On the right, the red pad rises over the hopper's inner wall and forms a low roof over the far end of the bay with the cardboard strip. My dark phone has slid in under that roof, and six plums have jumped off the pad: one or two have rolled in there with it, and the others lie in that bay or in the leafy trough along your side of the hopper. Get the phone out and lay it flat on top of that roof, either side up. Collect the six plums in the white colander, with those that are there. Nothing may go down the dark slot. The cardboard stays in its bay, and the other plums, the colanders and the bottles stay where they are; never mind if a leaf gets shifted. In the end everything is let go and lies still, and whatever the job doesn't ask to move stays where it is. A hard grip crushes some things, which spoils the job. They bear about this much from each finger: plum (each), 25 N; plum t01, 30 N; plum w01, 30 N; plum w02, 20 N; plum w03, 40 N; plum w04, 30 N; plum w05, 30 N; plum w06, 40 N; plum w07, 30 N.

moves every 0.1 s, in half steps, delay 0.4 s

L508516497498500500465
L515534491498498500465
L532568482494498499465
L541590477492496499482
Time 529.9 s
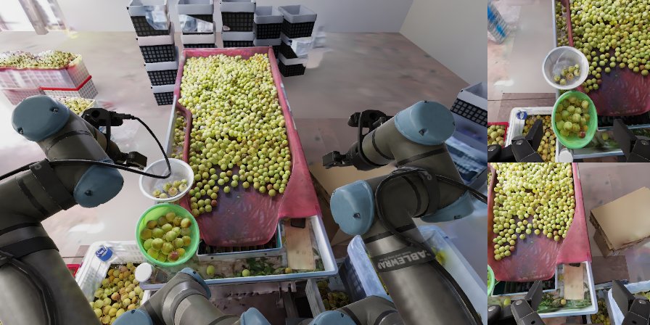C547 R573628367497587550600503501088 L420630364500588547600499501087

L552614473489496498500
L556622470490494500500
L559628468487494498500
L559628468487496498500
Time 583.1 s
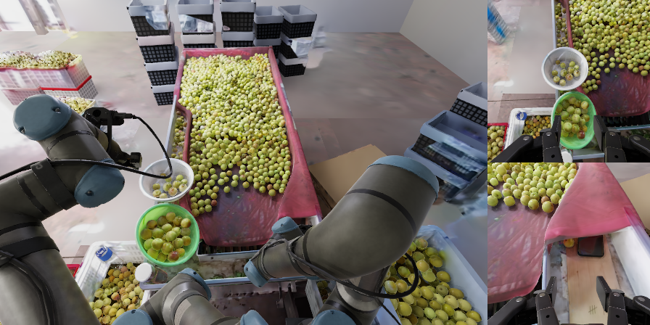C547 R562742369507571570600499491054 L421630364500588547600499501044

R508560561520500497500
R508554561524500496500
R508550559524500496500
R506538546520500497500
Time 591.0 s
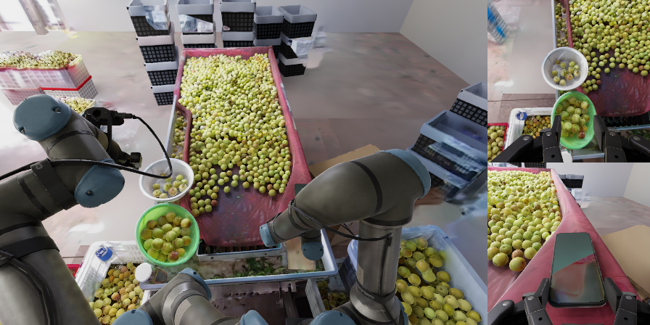C547 R576740408513542590599492489072 L421630364500588547600499501044

R500500500500500500511
R500500500500500500511
hold
R498492486
R496484474
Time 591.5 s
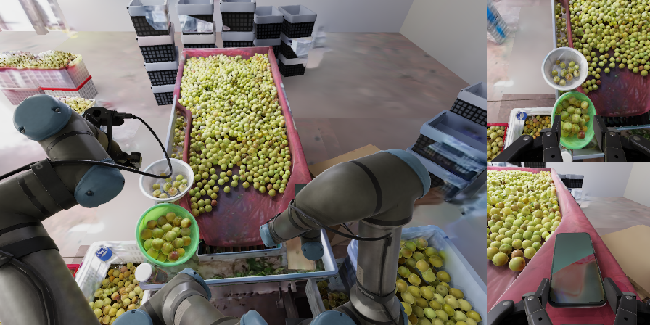C547 R576740408513542590599492489076 L421630364500588547600499501044

R490478443498494502500
R485480423495488505500
R478498408490476510500
R475516413488468512500
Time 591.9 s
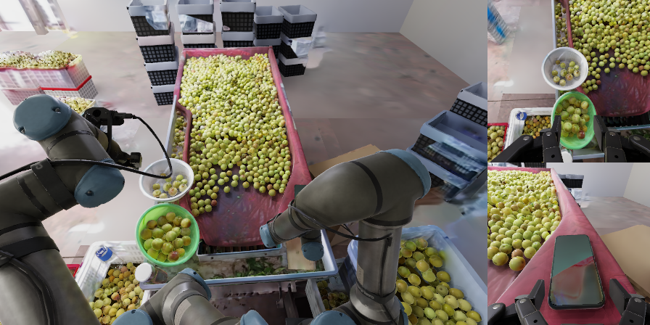C547 R575740407513542590599492489083 L421630364500588547600499501044

R483524434490470510500
R488518455493478507500
R495508481496490503500
R498502490
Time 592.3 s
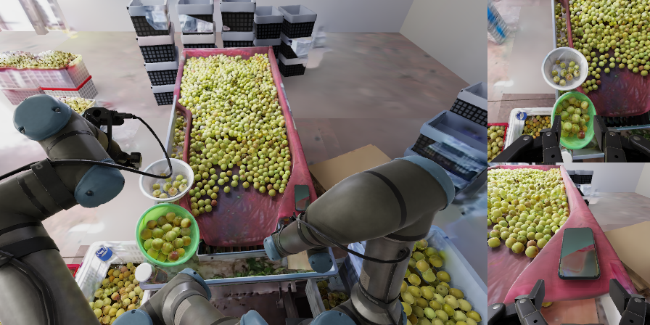C547 R573738393503546589600496499083 L421630364500588547600499501044

hold
hold
hold
hold
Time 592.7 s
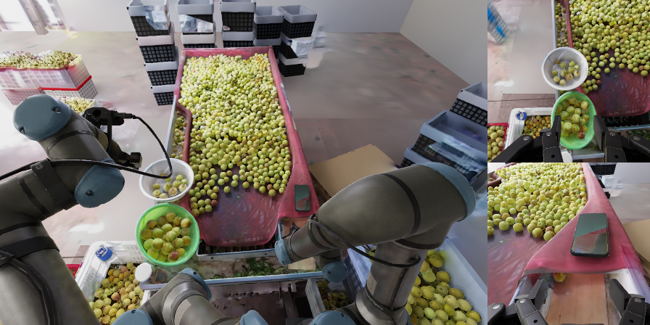C547 R570741385490550586599500512083 L421630364500588547600499501044

R494518501500494500460
R488536500502486498460
R482566501504476497461
R476580500503470495477
R475586510506470497492
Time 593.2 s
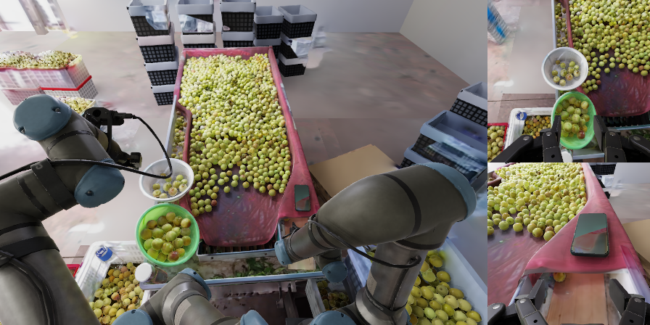C547 R570741385489550586599500512082 L421630364500588547600499501044

R473578521506472497500
R483554529506482499500
R487532531504492501500
R495510519
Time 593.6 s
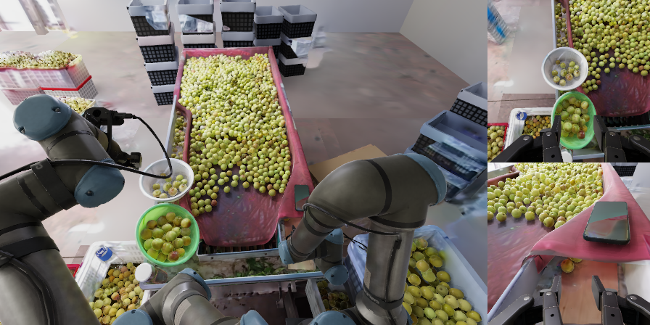C547 R567752386477548585596498527043 L421630364500588547600499501044

R497506509
hold
hold
hold
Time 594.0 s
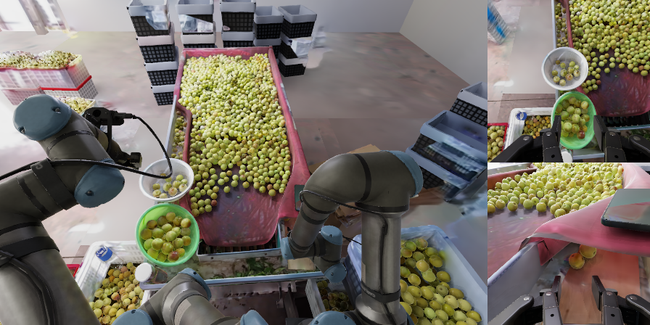C547 R564761390469546583593496537043 L421630364500588547600499501044

hold
R496504515502500500500
R491508530504500501500
R485514545506500501500
R484516549507500503500
R486514547507498503500
R487512541505498503500
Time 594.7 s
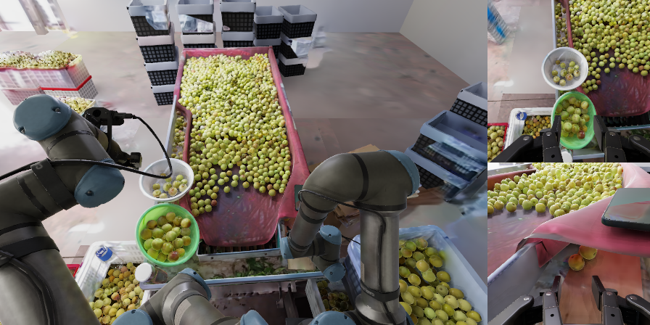C547 R563762392469545584593496536043 L421630364500588547600499501044

R489508530504500501500
R492506524
R496504513
R499502506
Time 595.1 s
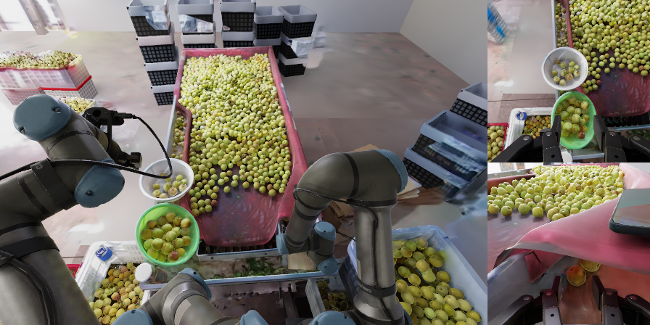C547 R560765401468541586593496537043 L421630364500588547600499501044

hold
hold
hold
R500500500500500500486
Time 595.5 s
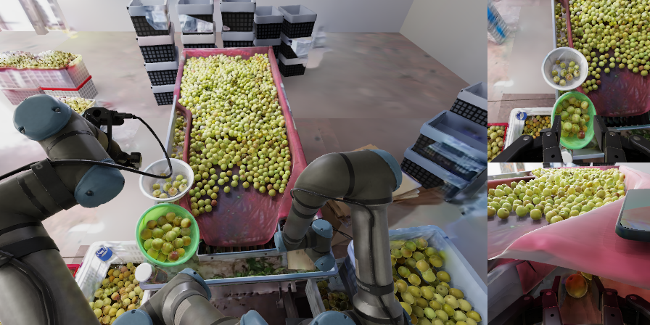C547 R559765405468539586593496536043 L421630364500588547600499501044

R500500500500500500486
R500500500500500500487
hold
hold
hold
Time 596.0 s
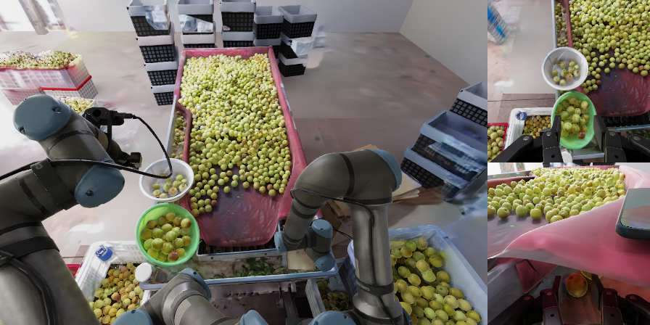C547 R559766405468539586593496536036 L421630364500588547600499501044

R500500500500500500506
R500500500500500500506
R500500500500500500505
hold
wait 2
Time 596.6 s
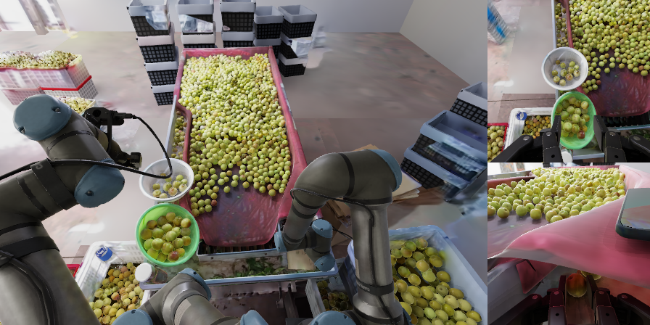C547 R559766405468539586593496536032 L421630364500588547600499501044

R500500500500500500494
R500500500500500500494
R500500500500500500495
hold
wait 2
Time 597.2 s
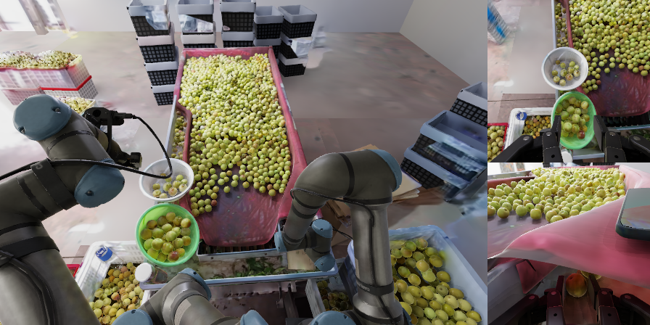C547 R559766405468539586593496536031 L421630364500588547600499501044

R500500500500500500505
R500500500500500500505
R500500500500500500505
hold
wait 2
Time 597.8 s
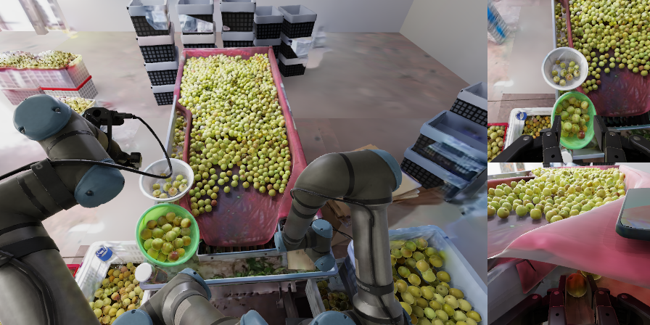C547 R559766405468539586593496536031 L421630364500588547600499501044

R500500500500500500494
R500500500500500500494
R500500500500500500494
hold
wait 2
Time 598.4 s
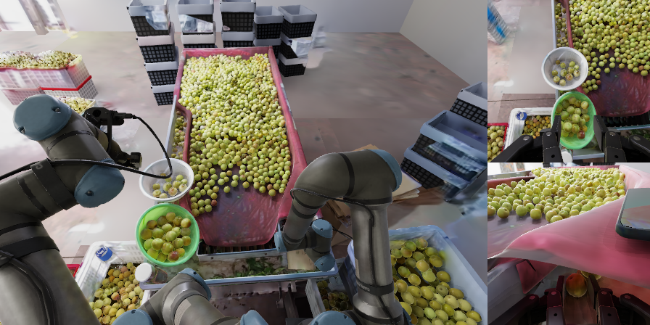C547 R559766405468539586593496536031 L421630364500588547600499501044

R502498489
R507494479498500498500
R515488455494500499500
R520482440491500497500
R524472425489498496500
R521464423487498494500
R515446435480494491500
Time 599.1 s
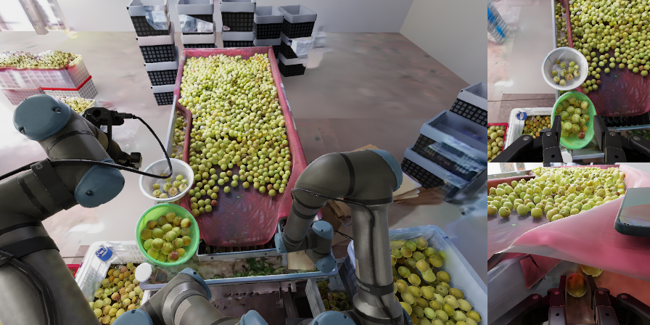C547 R560765402468540586593496537028 L421630364500588547600499501044

R511434445476492488500
R507426458474490488500
R506428462474492488500
R504444475480492491500
